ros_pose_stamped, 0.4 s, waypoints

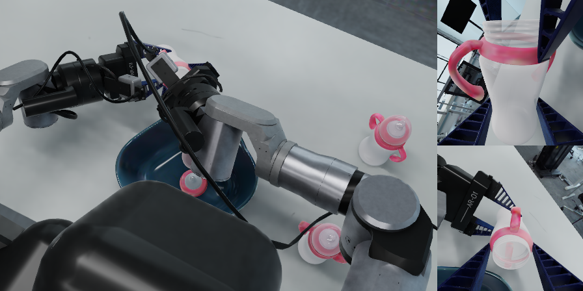R 443 201 161, 48 62 -62, 87 -41 26, 64. L 481 249 108, 70 -65 -30, -60 -32 -73, 60. Camera 90 -62 1037, 28 14 -95, 44 -90 0
right_pose: {position: {x: 0.4430, y: 0.2007, z: 0.1615}, orientation: {x: -0.730, y: -0.528, z: -0.417, w: 0.122}}
right_gripper: {position: 0.0639}
left_pose: {position: {x: 0.4811, y: 0.2489, z: 0.1082}, orientation: {x: -0.554, y: 0.584, z: -0.592, w: 0.037}}
left_gripper: {position: 0.0597}

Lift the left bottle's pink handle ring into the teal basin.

right_pose: {position: {x: 0.4302, y: 0.1840, z: 0.1774}, orientation: {x: -0.734, y: -0.527, z: -0.412, w: 0.120}}
right_gripper: {position: 0.0235}
left_pose: {position: {x: 0.4820, y: 0.2508, z: 0.1082}, orientation: {x: -0.558, y: 0.581, z: -0.591, w: 0.037}}
left_gripper: {position: 0.0195}
